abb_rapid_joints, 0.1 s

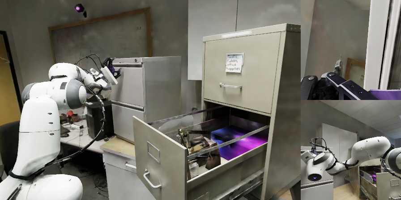R joints 32 19 -1 -83 -139 119 40, 751 320 654, 82 -16 55, 54 -11 -84, 83. Camera -190 -546 674, 81 53 -23, 54 -84 -4
MoveAbsJ [32.4,18.8,-0.5,-82.9,-139.2,119.5,40.1], vmax, fine, tool0;
g_MoveTo 83.4;

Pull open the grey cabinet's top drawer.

MoveAbsJ [32.9,18.3,-0.4,-83.2,-141.0,118.4,41.2], vmax, fine, tool0;
g_MoveTo 83.3;
